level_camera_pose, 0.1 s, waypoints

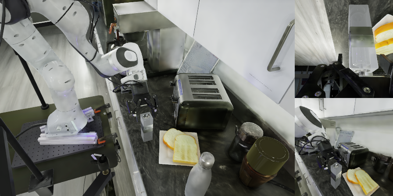R -5 607 567, 22 71 -67, 95 0 31, 73. Camera 737, 0 65 76, 100 0 0
R499652392522571433595500531073

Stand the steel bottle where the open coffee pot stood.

R496642400521571433595501531074
